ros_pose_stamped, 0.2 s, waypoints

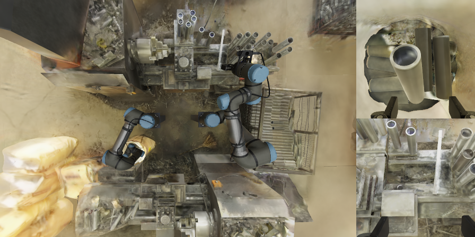R 380 -335 1344, 49 1 -87, 0 -100 -1, 87. L -443 649 472, -6 5 -100, 64 77 0, 65. Camera 64 28 2137, -4 -1 -100, -2 -100 1
right_pose: {position: {x: 0.3798, y: -0.3352, z: 1.3442}, orientation: {x: -0.967, y: 0.001, z: -0.256, w: 0.004}}
right_gripper: {position: 0.0874}
left_pose: {position: {x: -0.4428, y: 0.6485, z: 0.4721}, orientation: {x: -0.339, y: -0.940, z: -0.014, w: 0.038}}
left_gripper: {position: 0.0654}

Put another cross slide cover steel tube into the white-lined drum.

left_pose: {position: {x: -0.4442, y: 0.6497, z: 0.4926}, orientation: {x: -0.339, y: -0.940, z: -0.011, w: 0.039}}
left_gripper: {position: 0.0658}
